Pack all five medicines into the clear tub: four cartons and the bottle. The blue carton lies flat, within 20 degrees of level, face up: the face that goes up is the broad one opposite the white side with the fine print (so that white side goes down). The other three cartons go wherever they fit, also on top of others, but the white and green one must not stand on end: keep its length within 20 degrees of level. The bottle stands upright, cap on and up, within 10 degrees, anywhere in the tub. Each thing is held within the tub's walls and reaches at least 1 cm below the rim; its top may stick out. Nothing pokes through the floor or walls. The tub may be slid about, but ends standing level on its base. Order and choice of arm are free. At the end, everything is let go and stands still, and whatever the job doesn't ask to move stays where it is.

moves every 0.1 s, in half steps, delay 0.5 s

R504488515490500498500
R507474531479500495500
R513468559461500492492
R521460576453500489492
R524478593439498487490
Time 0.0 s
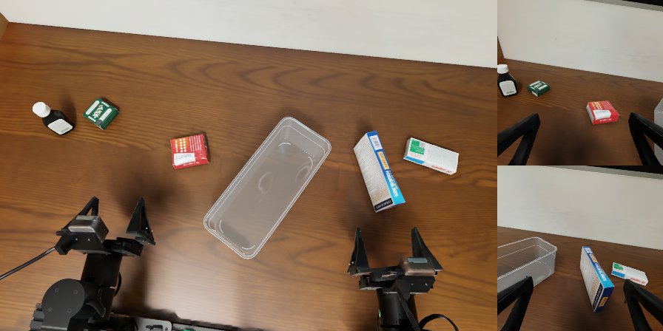C572 R558643266502510600600493499089 L436646279506512599599489496089

R527490599431496485493
R528494606429494485491
R532498608429492487494
R536500607431490487491
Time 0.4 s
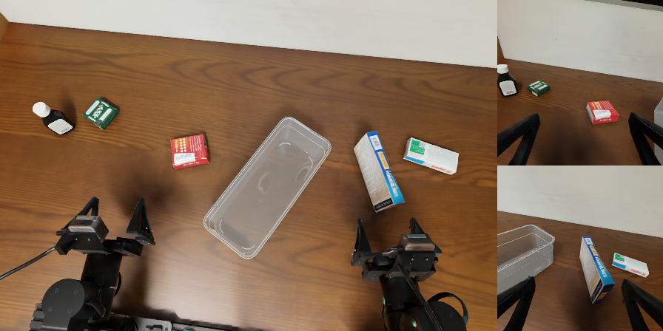C572 R559644272503531595600492500084 L436646279506512599599489496089

R539510603429488489494
R538516585432488492493
R534516570438488495495
R527514535448490496500
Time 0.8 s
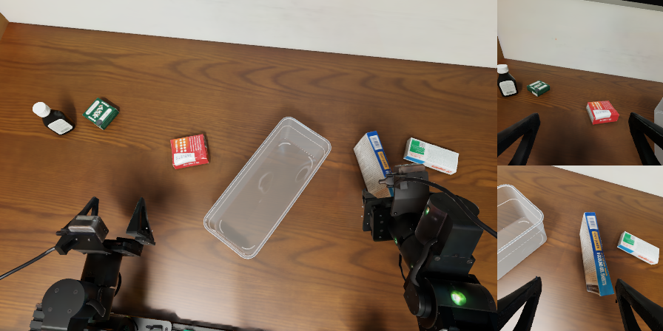C572 R562649287502574568599490509071 L436646279506512599599489496089

R521516511458492498500
R516508500476494498500
R517500509494496497500
R515494510
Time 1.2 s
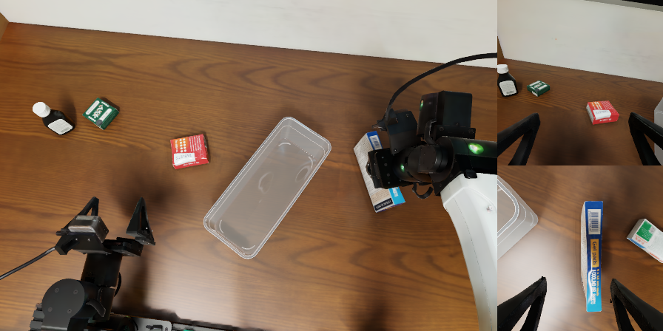C572 R565654300500597523598496519061 L436646279506512599599489496089

R513492508
R513494506
R513494506
R512498504
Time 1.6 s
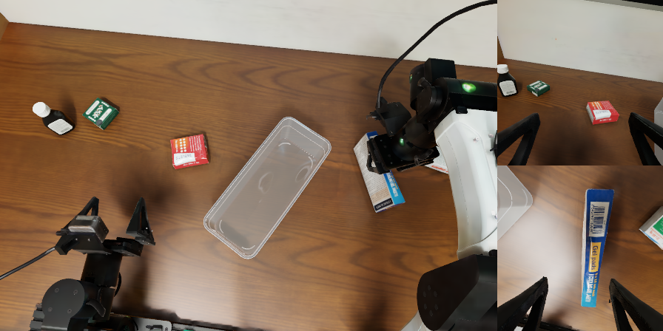C572 R567658302498600498597502524060 L436646279506512599599489496089

R508500503
hold
hold
hold
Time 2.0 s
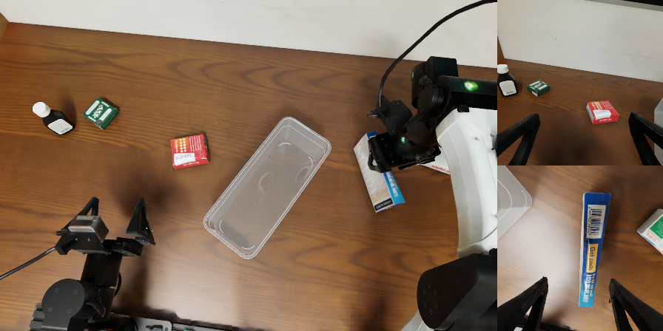C572 R567657302499600499597502525060 L436646279506512599599489496089

hold
hold
R503526490496504499500
R507554481494506501500
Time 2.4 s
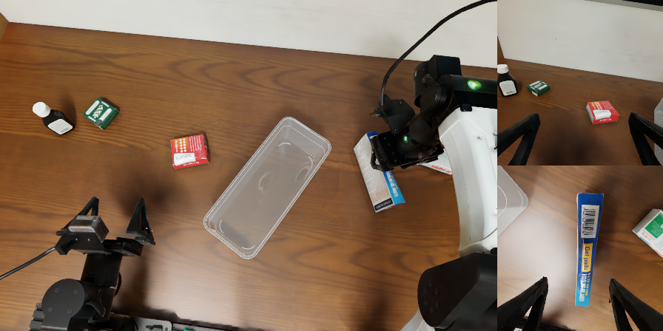C572 R568657303500600499597500525060 L436646279506512599599489496089

R507564481494506501500
R506556485
R501536494500502500500
R499530494
R497524493500502500500
R499518494
R497514491500502500494
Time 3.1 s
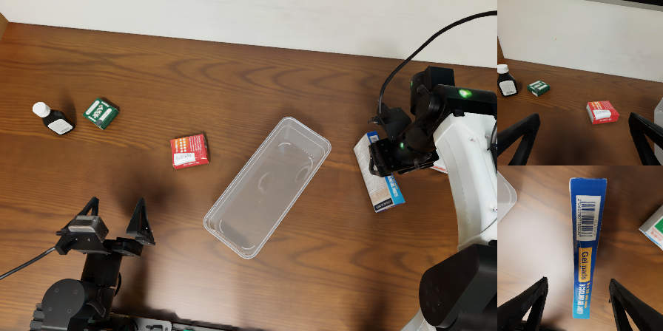C572 R570664301500600497597501523060 L436646279506512599599489496089

R497510491498502500494
R497508491498502500488
R497506491500502500488
R497506491500502500488
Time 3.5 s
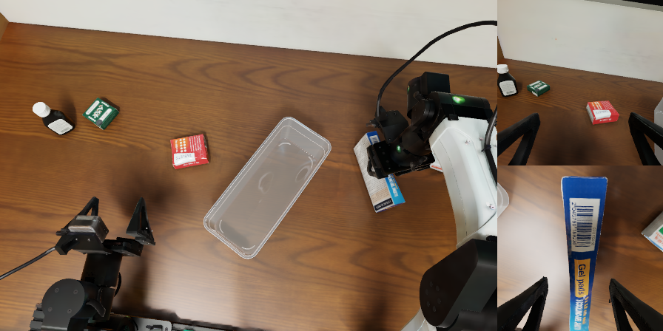C572 R570667302500600499597500523060 L436646279506512599599489496089

R497502493500502500488
R498496498502502500488
R498494502502502500488
R498492502502502500488
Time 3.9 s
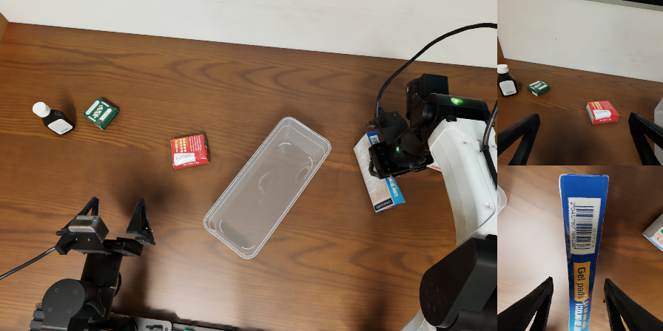C572 R570668302500600499597500523046 L436646279506512599599489496089

R498492500502500500488
R498492502502500500488
R498492502502500500490
R498492502502500500491
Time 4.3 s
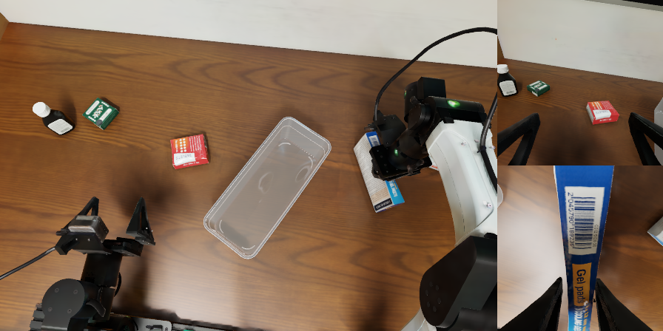C572 R570670301500600497597501523028 L436646279506512599599489496089

R498492502502500500495
R498494502502500500495
R498494502502500500495
R500494500502500500504
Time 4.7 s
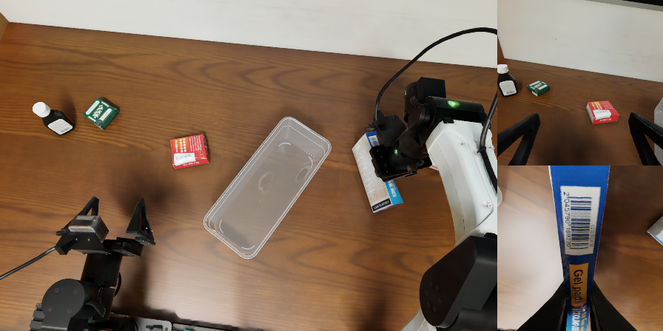C572 R570670301500600497598500522016 L436646279506512599599489496089

R500496500
hold
hold
hold
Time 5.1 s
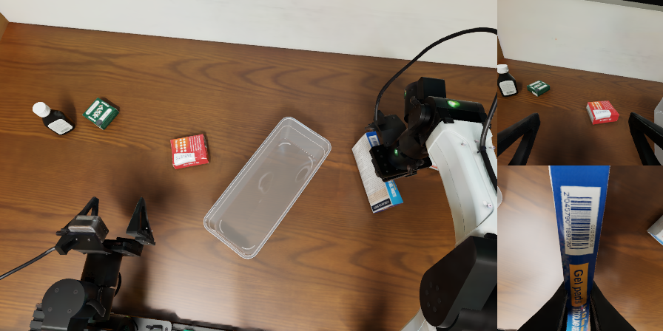C572 R570670301500600498598500522015 L436646279506512599599489496089

hold
hold
hold
hold
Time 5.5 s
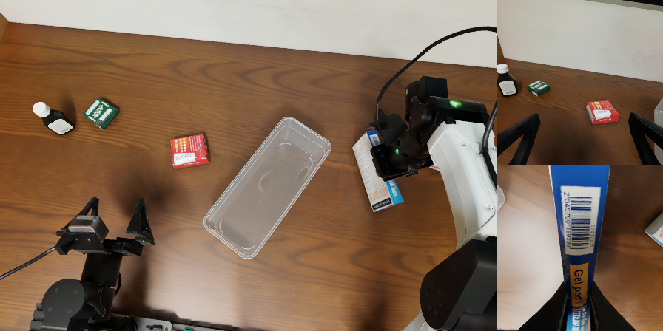C572 R570669301500600498598500522015 L436646279506512599599489496089

R502456514508498499500
R502412529518496499500
R504358529529486496500
R503326523537478496500
R493322503537462496500
R487332494535450497500
R457384477525430498500
R430428467518414499500
R403468463515400496500
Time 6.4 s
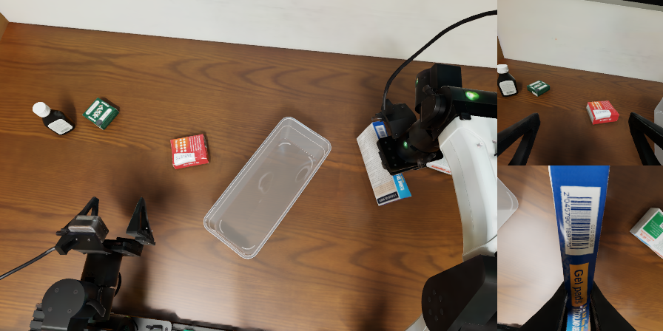C572 R570656303501600505597498524015 L436646279506512599599489496089

R376494463513390496500
R367504468517384495500
R367506470519384495500
R370508466521384493500
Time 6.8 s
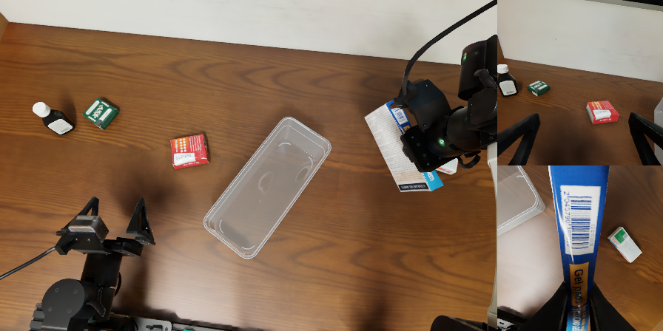C572 R568631300501597522589489544015 L436646279506512599599489496089

R372512466523386493500
R376520463527386494500
R382526464529386494500
R388532465533388493500
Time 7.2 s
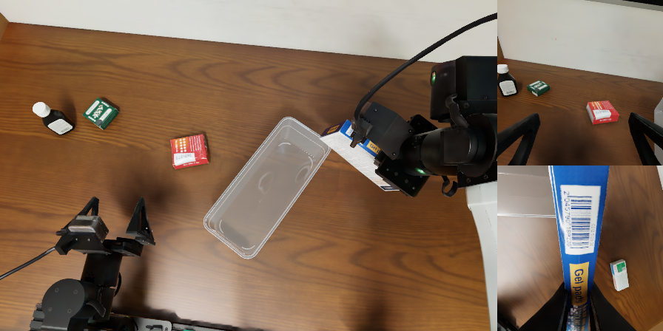C572 R550628293490595528554481582015 L436646279506512599599489496089

R392536467538390492500
R401536471540398492500
R411534472541406494500
R428530483533424495500
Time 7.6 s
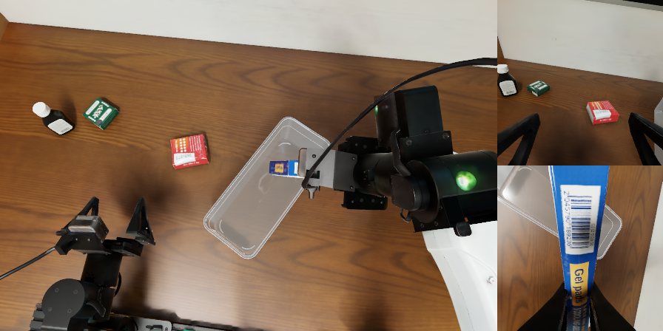C572 R530630288477592533502467594015 L436646279506512599599489496089

R439526487525440496500
R459516492514462498500
R473512492506476499500
R481506493500484500500
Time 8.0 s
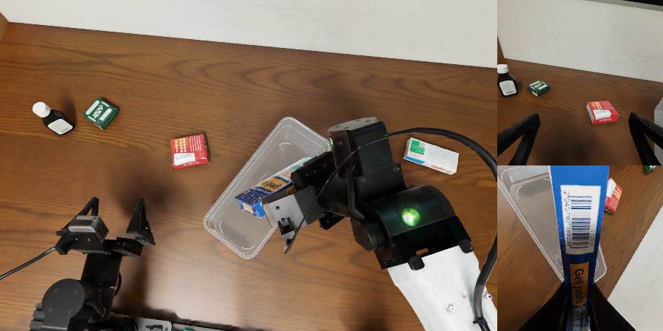C572 R515636284462585537455449573015 L436646279506512599599489496089

R483504495500488502500
R483502495500490502500
R484502496498492502500
R486504498498494502500
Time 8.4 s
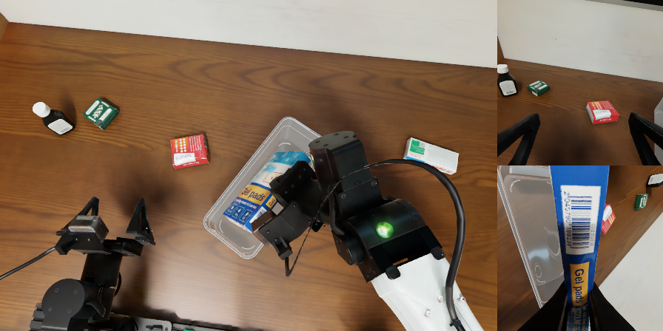C572 R508639283455581537438441552015 L436646279506512599599489496089

R492504501
R493504503
R495504503
R497504504
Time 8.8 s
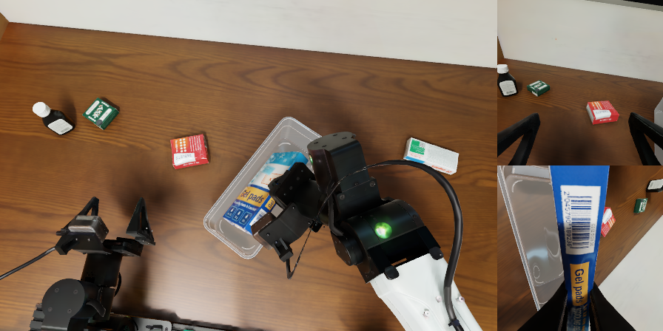C572 R507639282454581536436441549015 L436646279506512599599489496089

R499500504
R499496504
R499496504
R499496504
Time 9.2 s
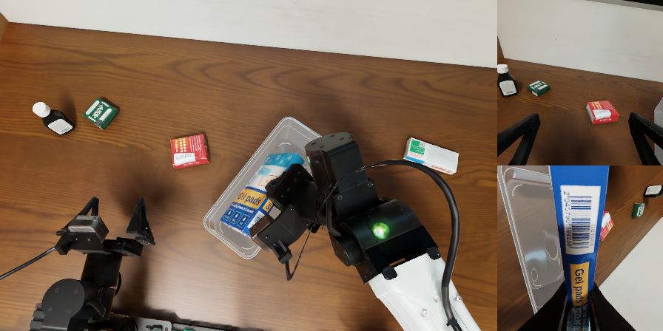C572 R506640281452581535435441548015 L436646279506512599599489496089

R500496502
R500496502
hold
hold
hold
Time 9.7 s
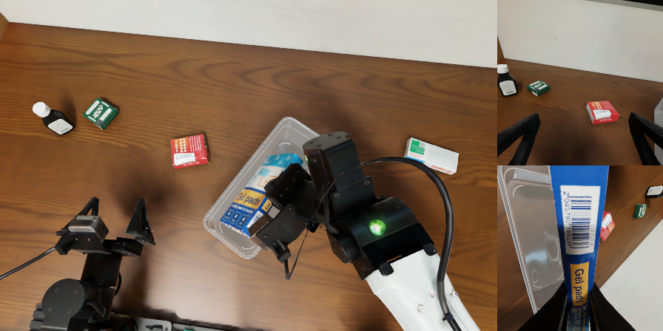C572 R506640282453581534435442548015 L436646279506512599599489496089

hold
R503532496496502497500
R503562490492502497500
R504600488491504495500
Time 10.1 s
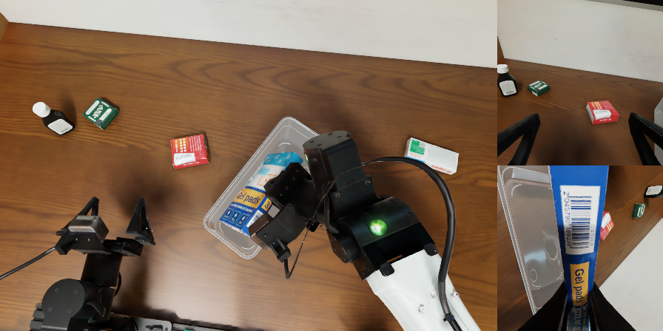C572 R506640282452581534435441548015 L436646279506512599599489496089

R504628484487506494500
R502630490489508494500
R503628494491510495500
R498602500493510495500
R498584502493508495500
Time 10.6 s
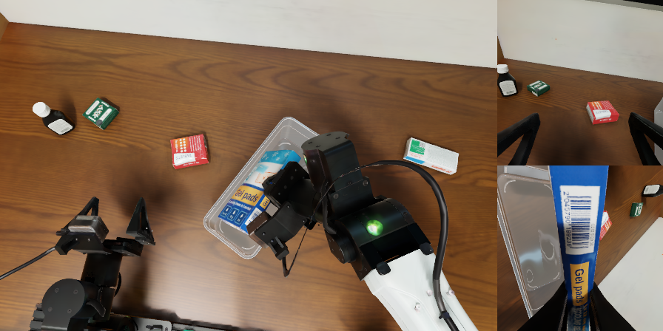C572 R505642283451580536435439547015 L436646279506512599599489496089

R493560505495506495500
R493548505497506495500
R500536498497506495500
R507528493495506495500
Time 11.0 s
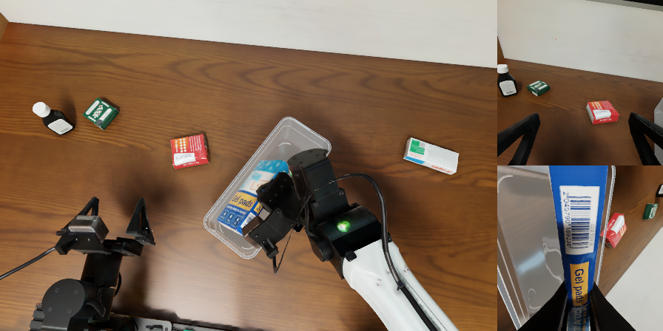C572 R502660284451579536436439547015 L436646279506512599599489496089

R512524490495506495500
R512522490495506495500
R514522490495506495500
R514522490495504495500
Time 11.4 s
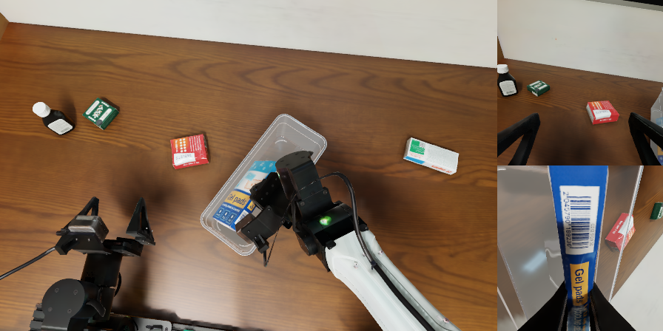C572 R499666287451579537437439547015 L436646279506512599599489496089

R511520492497504495500
R509514495
R507508497
hold
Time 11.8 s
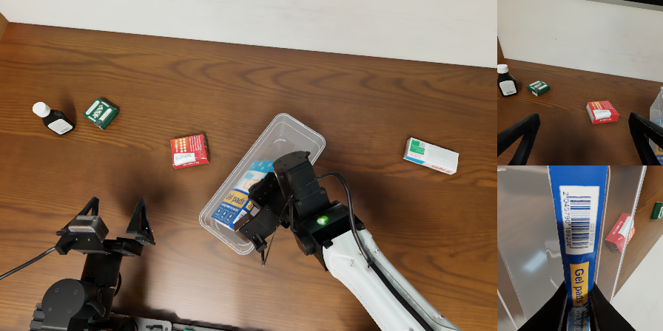C572 R498667287451579537437439548015 L436646279506512599599489496089

hold
hold
hold
R496496501500500502514
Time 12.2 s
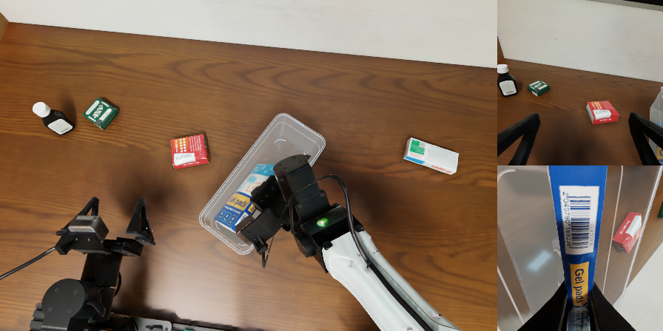C572 R500669286454581537437441550015 L436646279506512599599489496089

R493492505500500502512
R493492505500500500506
R493492505
R497464506506498503500
R501434504509498505500
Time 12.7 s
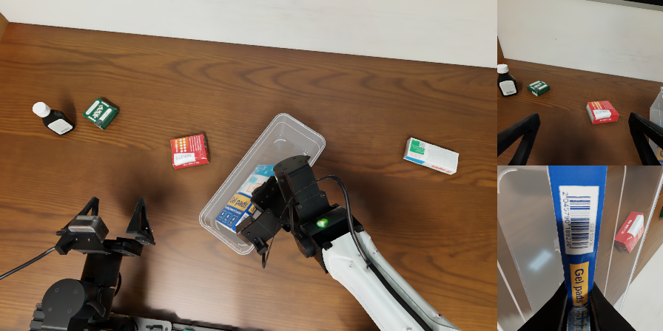C572 R500670286454581537437441550017 L436646279506512599599489496089

R505406505513498508500
R506380511521498511500
R511366508519498509500
R522366499513498506500
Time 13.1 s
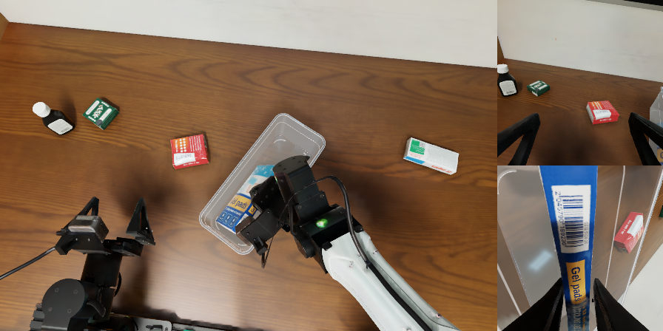C572 R500670286454581536437441551027 L436646279506512599599489496089

R551392512502510502500
R577420528496522499500
R613446544486538498500
R638458551480548497500
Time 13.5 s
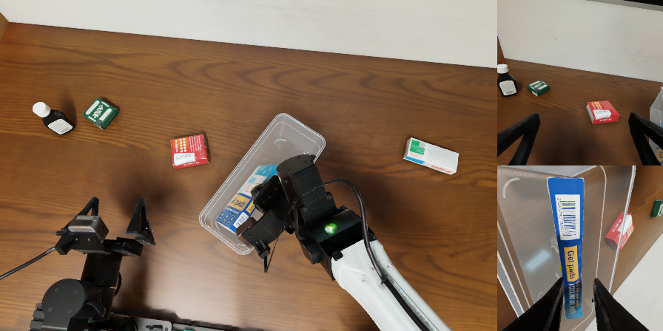C572 R501661284453580538437440550027 L436646279506512599599489496089

R655480560476554498508
R661504561474554498508
R663526557474552498514
R661534557478550499510
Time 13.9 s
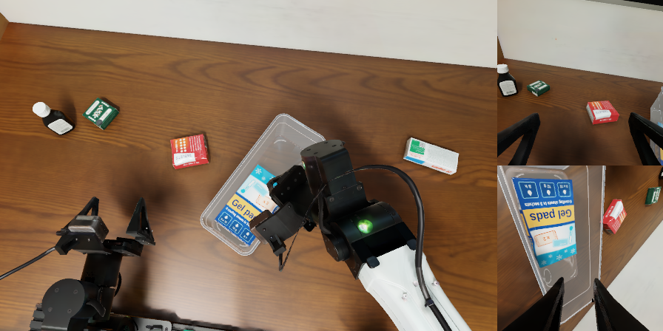C572 R510648285458583538441444558027 L436646279506512599599489496089

R663536557480550499514
R665538556480550499510
R667536556482550501514
R670538554482552501510
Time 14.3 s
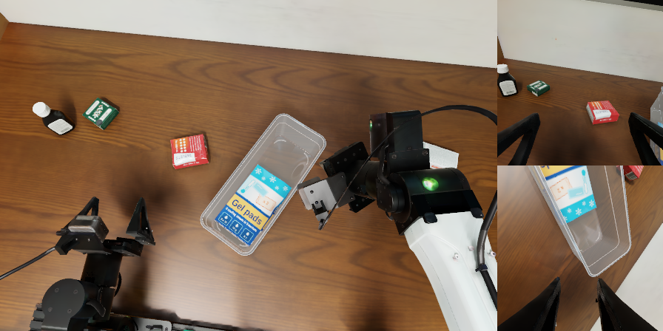C572 R536648294472589535461456581037 L436646279506512599599489496089

R670538554482552501514
R672540553482552501510
R659538543483550504511
R647536533485546504507
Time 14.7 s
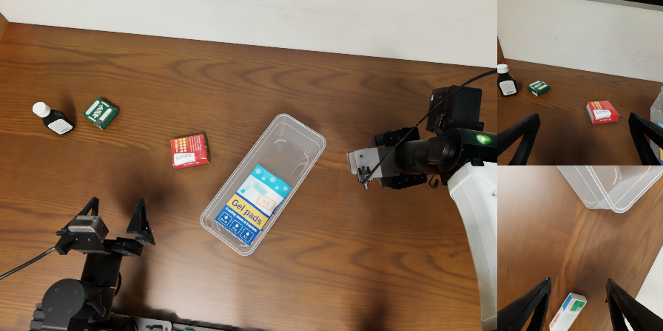C572 R563656304482594530486468594056 L436646279506512599599489496089

R608532508483536505506
R578530490481528505500
R545518487487518504500
R527506494496510501500
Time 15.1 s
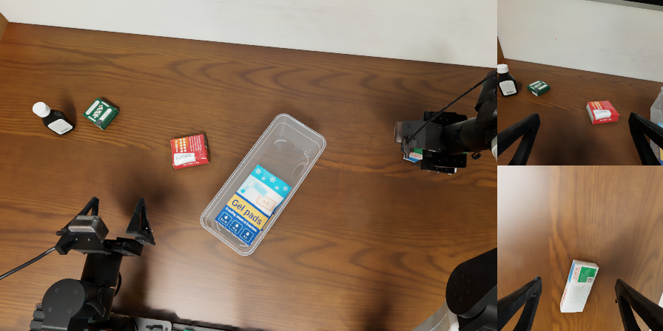C572 R590663314487596523513478597074 L436646279506512599599489496089

R517498495498506500500
R513496494
R513498492
R513500492
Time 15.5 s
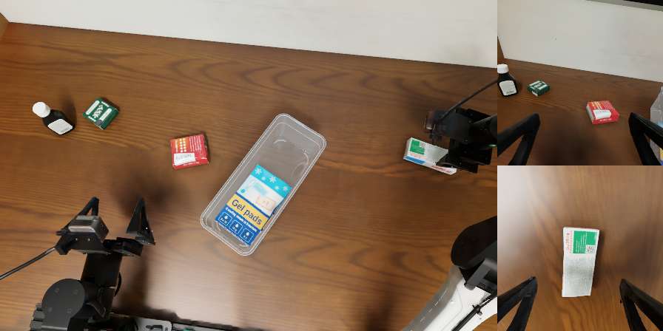C572 R606670316488598515531490594081 L436646279506512599599489496089

R513502494
R509504495
R505502497
hold
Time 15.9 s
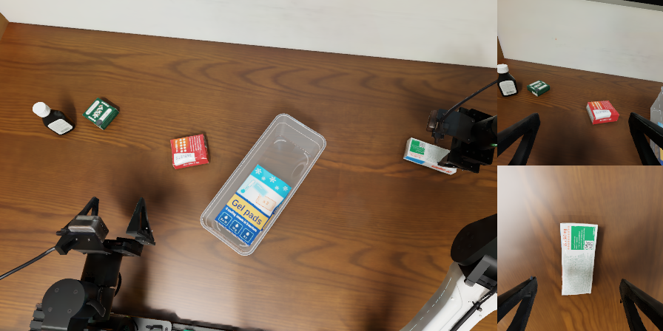C572 R607670316488598515534490594081 L436646279506512599599489496089

hold
hold
hold
R503524505493500505500
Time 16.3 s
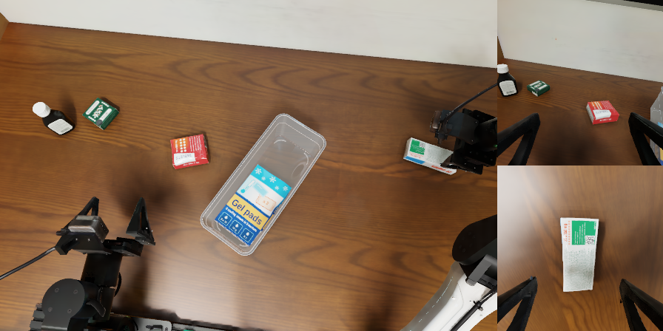C572 R609670315488598514535491593081 L436646279506512599599489496089

R509546507485500508500
R502570498482500509500
R494580489485500508500
R491558491491500505500
R496544501498500500500
R497532506
R494526501500500500500
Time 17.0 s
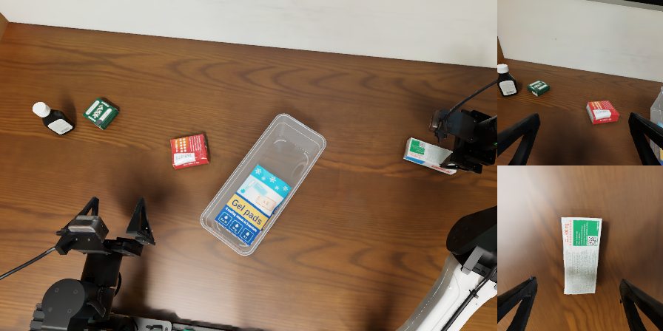C572 R609674315485599508535498594081 L436646279506512599599489496089

R493516503
R491510503
R493504503502500500494
R493504503502500500494
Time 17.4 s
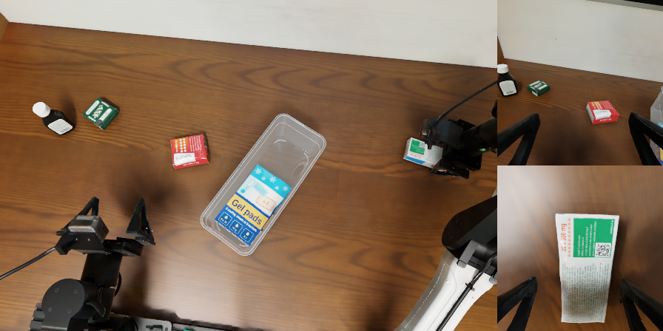C572 R609684315483598504535503594081 L436646279506512599599489496089

R490502498500500500488
R492496501502500500488
R492494501502500500488
R490494497500500500488
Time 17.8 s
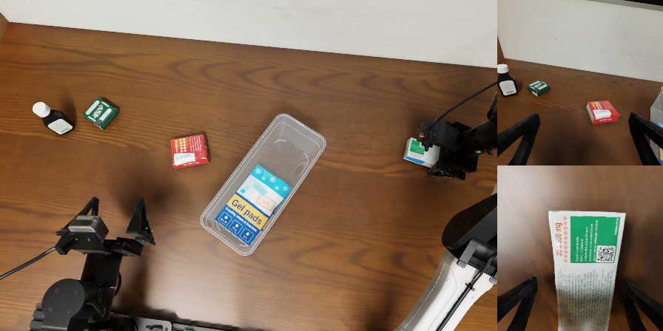C572 R610687315483599504536502593080 L436646279506512599599489496089

R492494497500500500488
R496494497500500500488
R498494500500500500488
R498494502500500500488
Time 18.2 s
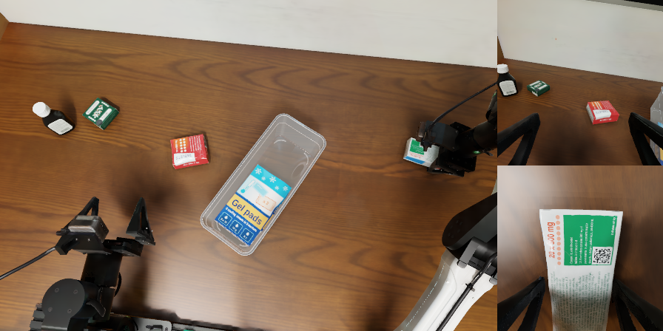C572 R610688316484599505536501593064 L436646279506512599599489496089

R500494502500498500494
R500494502500498500494
R499494504502498498494
R503496509504498499504
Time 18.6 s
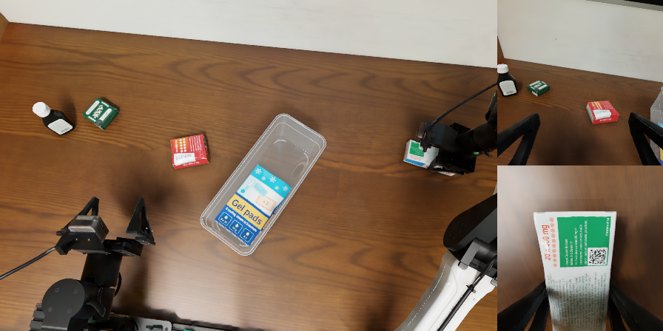C572 R609688315484599505536501593050 L436646279506512599599489496089

R501496504
R501496504
R501496504
R501496504
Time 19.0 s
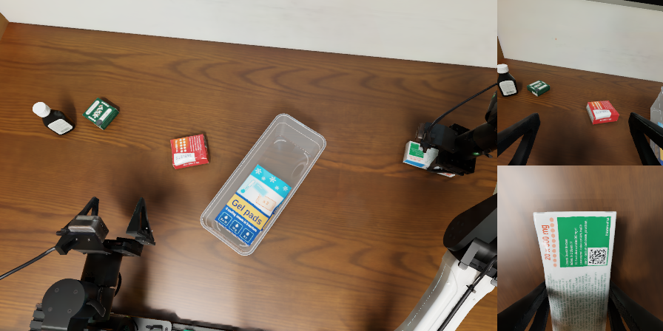C572 R609688314483598504536503593049 L436646279506512599599489496089

R501496504
R501496504
R501496504
R501496504
R501496504
R501496504
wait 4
R496458497507500497500
R495416495513500494500
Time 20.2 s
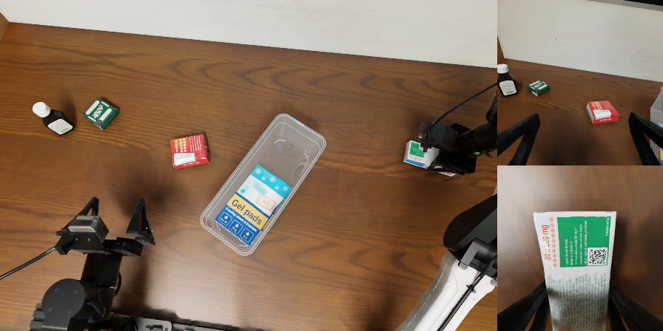C572 R609688315483598504536502593050 L436646279506512599599489496089

R463396478511488494500
R432394469511478494500
R391414459505464497500
R363436455500454500500
R353444453496450499500
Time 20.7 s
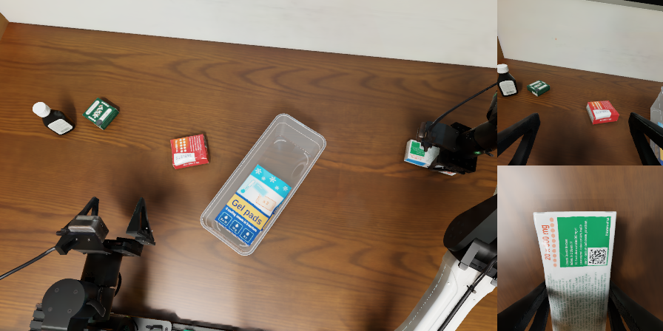C572 R609686315484599505536501593050 L436646279506512599599489496089

R354442451498448500500
R356440448498450500500
R356440439494450499500
R354452437492450499500
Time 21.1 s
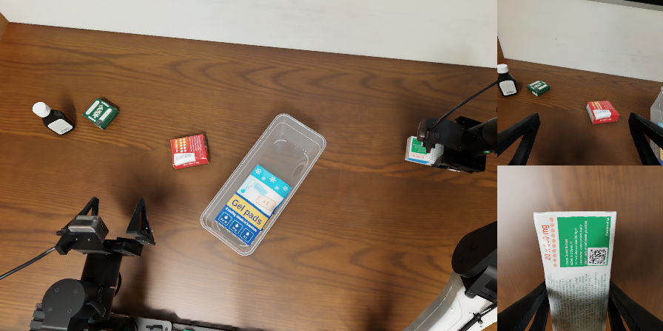C572 R598669310486599510525494597050 L436646279506512599599489496089

R352464435492450499500
R350484433490450498500
R351496431490450498500
R351516431488448496500
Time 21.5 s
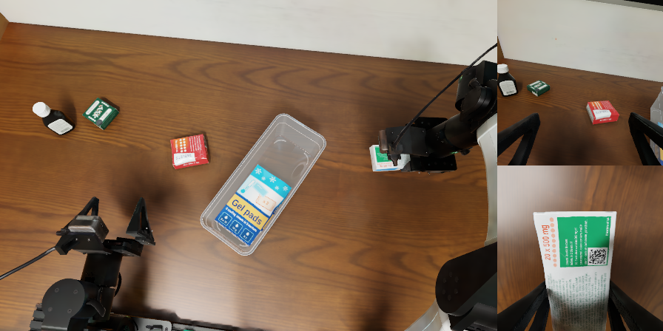C572 R574658304484599507496493600050 L436646279506512599599489496089

R352530433486450496500
R349528440490450497500
R348522448497450495500
R358524450497452495500
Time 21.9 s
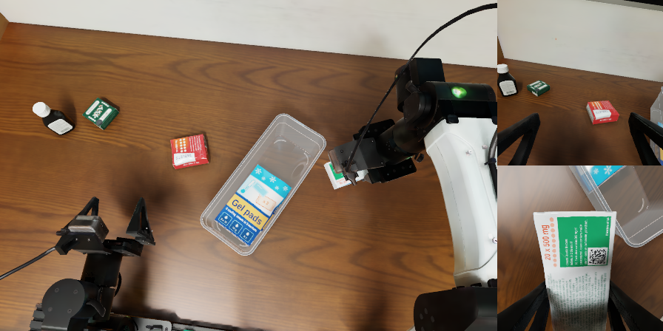C572 R547651296483599501467494594050 L436646279506512599599489496089

R367528455497456495500
R405536459491468493500
R433540459489474490500
R467534475491486491500
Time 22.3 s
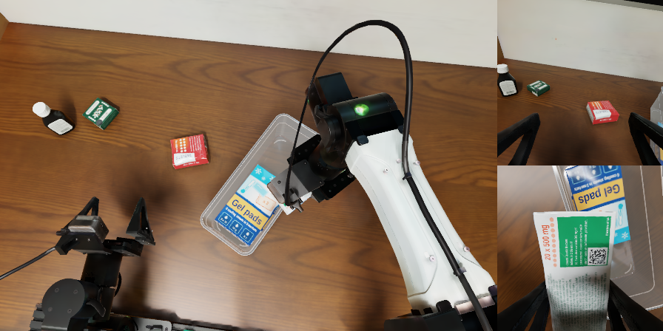C572 R520652286484599493439496579050 L436646279506512599599489496089

R490526486493494491500
R503522496495498493500
R505522497495500493500
R505522497493500493500
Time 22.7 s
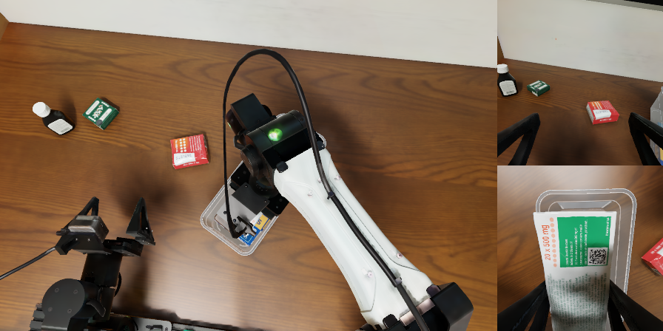C572 R498653278486599490422496562050 L436646279506512599599489496089

R505522497493500493500
R505518497495500493500
R504510499
R502504498
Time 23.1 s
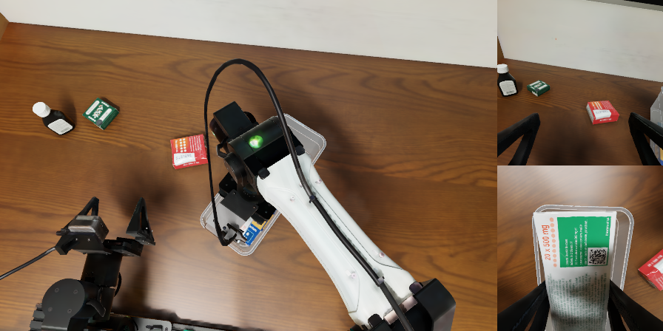C572 R495654277487598488419497559050 L436646279506512599599489496089

R500502498
hold
hold
hold
